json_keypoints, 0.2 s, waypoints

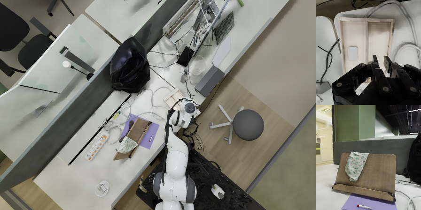R 348 -576 151, -2 -2 -100, 20 98 -3, 22. Camera 484 -412 1295, 4 -5 -100, -77 -64 0
{"arm": {"points": [350.9, -572.7, 270.9, 344.2, -596.1, 151.5, 352.6, -555.3, 150.3]}}

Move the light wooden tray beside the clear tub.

{"arm": {"points": [358.1, -594.1, 262.9, 354.4, -614.1, 142.8, 362.0, -573.1, 143.0]}}
